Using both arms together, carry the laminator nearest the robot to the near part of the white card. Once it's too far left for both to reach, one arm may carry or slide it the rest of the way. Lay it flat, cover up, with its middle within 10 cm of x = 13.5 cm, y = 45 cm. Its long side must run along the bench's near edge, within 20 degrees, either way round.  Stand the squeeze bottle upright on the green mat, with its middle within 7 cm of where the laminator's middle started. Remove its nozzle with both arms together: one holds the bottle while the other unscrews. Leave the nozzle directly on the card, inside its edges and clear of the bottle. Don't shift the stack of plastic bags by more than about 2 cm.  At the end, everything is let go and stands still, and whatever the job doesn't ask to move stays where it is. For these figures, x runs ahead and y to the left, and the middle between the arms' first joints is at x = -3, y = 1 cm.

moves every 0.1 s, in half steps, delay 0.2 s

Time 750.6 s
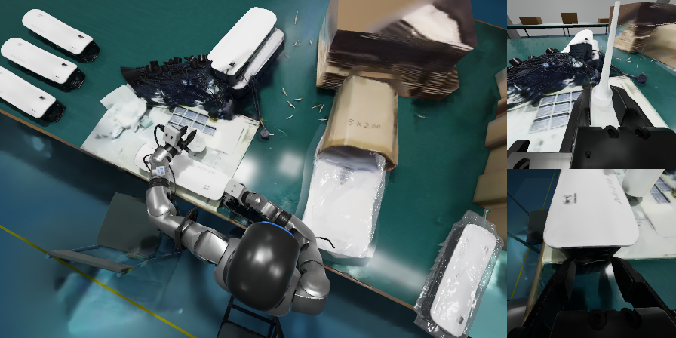C574 R472723290428560535544501590048e539687246 L444693344553523582584499446026e433668264

R477484497505498505500 L499474506508498497490
R479484497505498505500 L499476506508498497490
R481484497505496505500 L499476508508500497490
R481484495503496506500 L499476508510500497490
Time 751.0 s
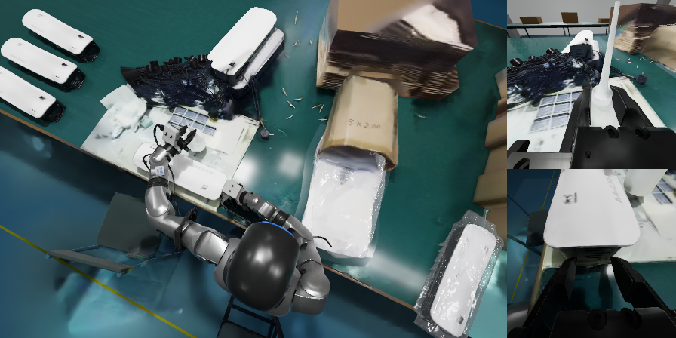C574 R470723290428560535545502589048e537687246 L444692344553523582584499446026e433667264

R481486495503496506500 L497480506508498497490
R481486495505496505500 L498490502
R483486496503496506500 L501490504
R487488496 L501490504
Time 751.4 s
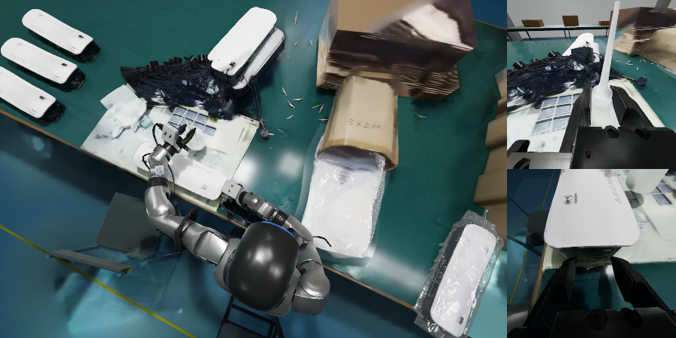C574 R470722290428559536545501589048e536687246 L443690344552521582584499446026e433667264

R492490497 L500494502
R494492499
R494494499
R496496501
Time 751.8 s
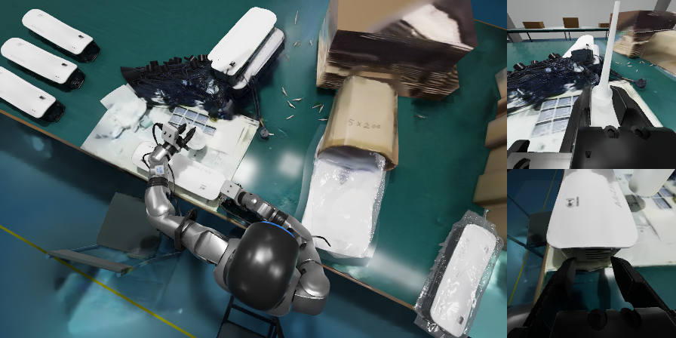C574 R469722290427558536544501590048e536687246 L444689344553520583584499447026e433667264

hold
hold
hold
hold
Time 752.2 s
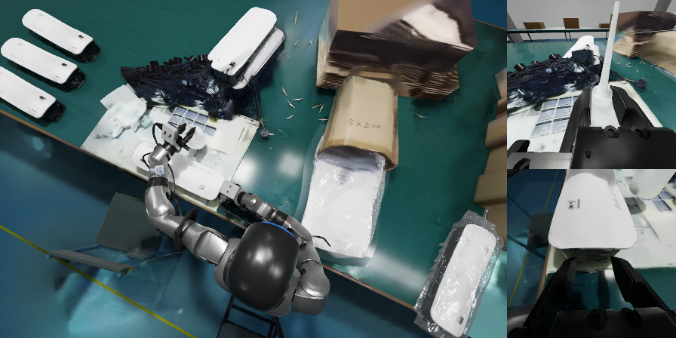C574 R468721290426557535544501590048e537687246 L444689345552519583585499447026e433667264

R527498490 L516492486500516500490
R554496478 L534486471500532500490
R573498470500500498500 L545480463500542500490
R583510470497504494500 L547480461500544500490
R580504477500506500507 L547482461500544500490
R583502484500508502507 L545486459498544502490
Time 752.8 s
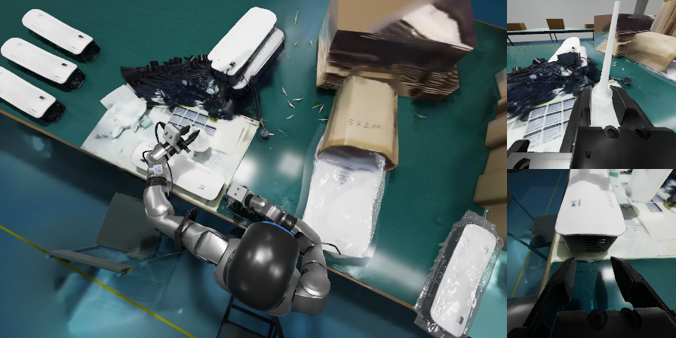C574 R476718287424554536543500590048e545688243 L450686340567519572573499432026e433666264

R582500493503510506510 L545490457499544504490
R582498497503510508507 L545492457497544505490
R583498503505512509510 L547496457496546503490
R585498504505514509508 L547498459494544503490
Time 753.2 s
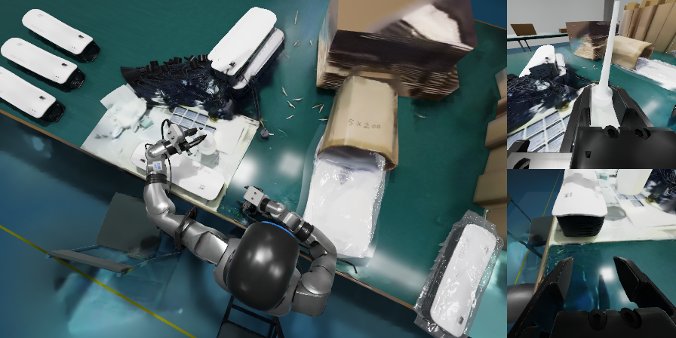C574 R489717285424550542548500588059e556689236 L458682333584517552552501415026e434665266

R586498506505514509511 L552504454494544503490
R586500506505514507508 L562506449492542503490
R559504504501510504500 L549506461494530503490
R555510502498508502506 L553504462494528503490
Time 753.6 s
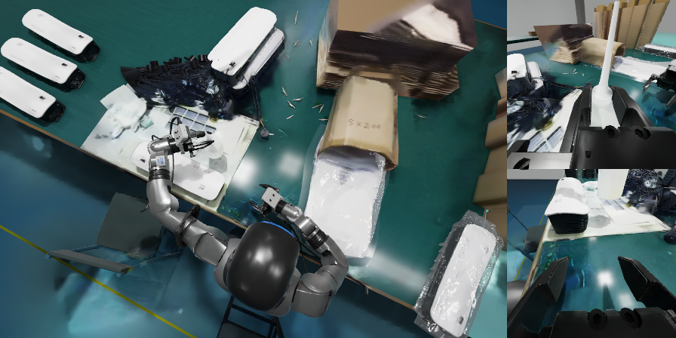C574 R502714286423540550554500584072e564688228 L467679327594517528528502404026e436665269

R557514500498508502505 L559504461496528503490
R563516499498510502500e511500464 L571504456496530501490
R561516500498510502500e507502467 L574504453496530501490
R559516500500510500500 L574506453496530503490
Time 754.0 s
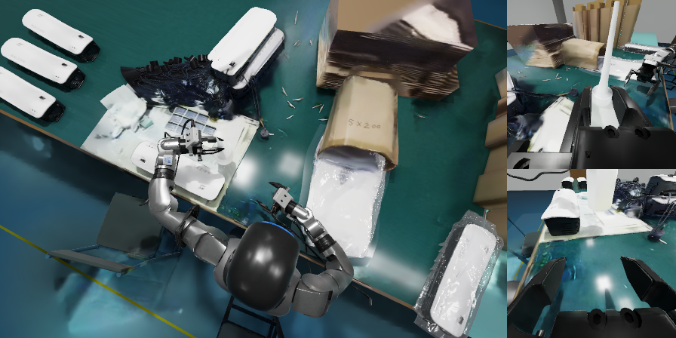C574 R509712287423533554557500582079e566687223 L477678320598518511510501401026e435664269

R556518498500508500500 L575506455496530503490
R556522494500508500500 L575506455498532500490
R554524495500508500500 L576508453496532501490
R554524495498508500500 L574510453496530503490
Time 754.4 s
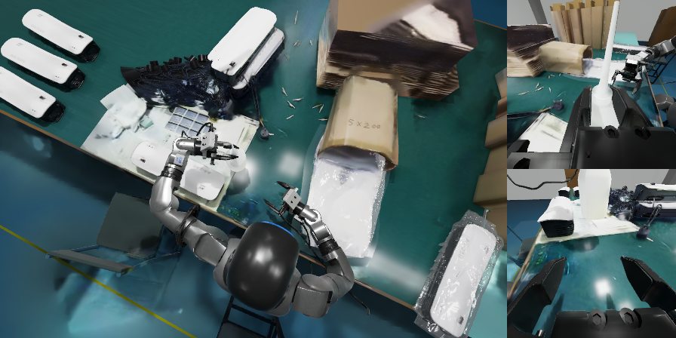C574 R516711288423527558560500580079e567688219 L490678312598518493493501400026e436664270

R554524495498506502500 L573520456497532505490
R555524492498506502500 L573530458498534502490
R551524491496508503500 L565534463498532502490
R537522491494506501500 L554546468499528504490
